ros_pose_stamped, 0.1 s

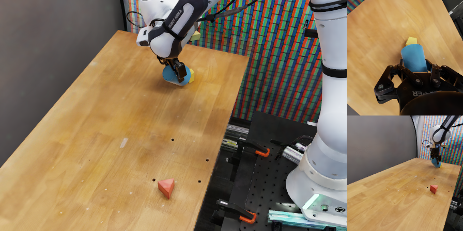R 519 -282 60, -13 -21 -97, -84 55 0, 70. Camera 170 562 822, 26 -63 -73, -92 -39 0
pose: {position: {x: 0.5188, y: -0.2825, z: 0.0596}, orientation: {x: 0.471, y: -0.873, z: 0.060, w: 0.109}}
gripper: {position: 0.0697}

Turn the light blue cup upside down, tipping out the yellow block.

pose: {position: {x: 0.5226, y: -0.2697, z: 0.0708}, orientation: {x: 0.483, y: -0.875, z: -0.009, w: -0.011}}
gripper: {position: 0.0302}
